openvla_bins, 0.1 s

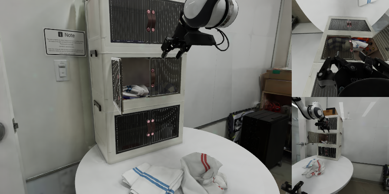R 111 -179 792, -31 61 73, -87 13 -48, 78. Camera 518, 0 -97 -23

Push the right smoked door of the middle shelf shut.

128 128 128 128 128 128 255
